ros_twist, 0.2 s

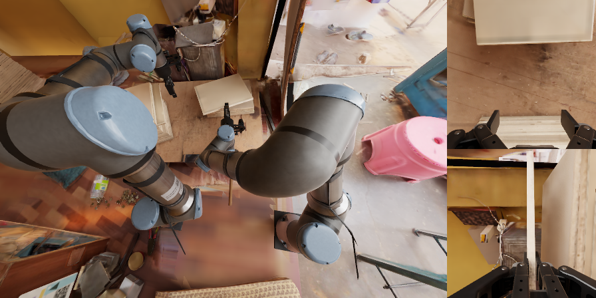R 620 84 114, 99 14 -1, -1 -1 -100, 12. L 611 378 211, 0 0 -100, -90 -44 0, 88. Camera 72 -21 765, 37 12 -92, 14 -99 -7

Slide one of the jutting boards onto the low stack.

right_twist: {linear: {x: -0.004, y: -0.009, z: -0.015}, angular: {x: 0.00, y: 0.00, z: -0.11}}
right_gripper: {position: 0.000}
left_twist: {linear: {x: 0.000, y: 0.000, z: 0.000}, angular: {x: 0.00, y: 0.00, z: 0.00}}
left_gripper: {position: 0.088}
